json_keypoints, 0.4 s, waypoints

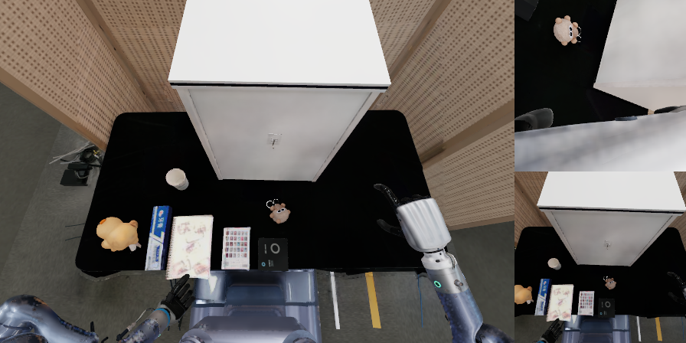R 323 -338 338, 45 47 -76, 77 22 60, 90, tips -12 81 134, -18 155 142, -21 85 84, -35 80 71, -51 87 61. L 156 212 49, 92 -37 -16, -15 7 -99, 8, tips -16 106 102, -6 118 133, 6 84 83, 22 84 71, 39 90 64. Camera 193 -25 891, 38 0 -93, -1 -100 0
{"right": {"points": [269.2, -395.0, 428.7, 281.1, -350.1, 305.2, 365.8, -325.9, 371.1], "thumb": [-11.7, 81.1, 133.8], "index": [-17.5, 155.5, 142.3], "middle": [-20.7, 85.3, 83.9], "ring": [-34.9, 80.5, 71.4], "little": [-51.0, 87.4, 60.6]}, "left": {"points": [46.3, 256.1, 68.7, 154.2, 213.1, 35.4, 158.3, 211.3, 62.8], "thumb": [-16.4, 106.2, 101.7], "index": [-5.9, 117.9, 133.5], "middle": [6.3, 83.8, 83.3], "ring": [22.4, 84.2, 70.9], "little": [39.4, 90.2, 63.8]}}

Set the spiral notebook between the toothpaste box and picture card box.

{"right": {"points": [267.1, -421.9, 402.3, 268.9, -372.3, 278.8, 367.7, -363.6, 337.5], "thumb": [-11.6, 81.6, 133.5], "index": [-17.6, 154.9, 142.4]}, "left": {"points": [42.3, 254.0, 39.5, 150.6, 210.9, 9.3, 153.8, 209.7, 29.0], "thumb": [-16.4, 106.0, 102.1], "index": [-5.9, 118.1, 133.6]}}
